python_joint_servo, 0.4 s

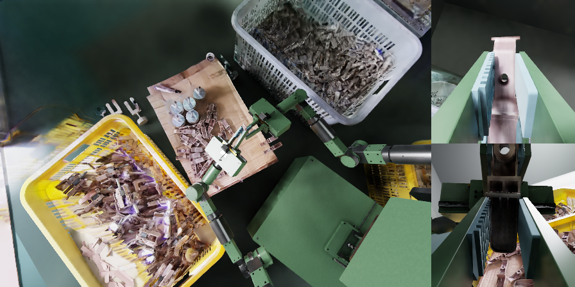R joints 112 -100 -71 -72 82 88 -71, 502 -81 525, 29 95 13, 92 -24 -32, 19. L joints -113 -103 107 -62 -114 71 80, 518 -71 565, 1 -89 45, -93 16 34, 15. Camera 512 103 1309, 8 -11 -99, -80 -60 0
right.servo_j([1.962, -1.751, -1.243, -1.258, 1.423, 1.530, -1.234])
right.gripper.move(0.019)
left.servo_j([-1.968, -1.806, 1.874, -1.083, -1.991, 1.238, 1.399])
left.gripper.move(0.015)

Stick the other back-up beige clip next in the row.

right.servo_j([1.962, -1.751, -1.243, -1.252, 1.430, 1.531, -1.247])
right.gripper.move(0.000)
left.servo_j([-1.970, -1.805, 1.877, -1.076, -1.998, 1.237, 1.399])
left.gripper.move(0.028)
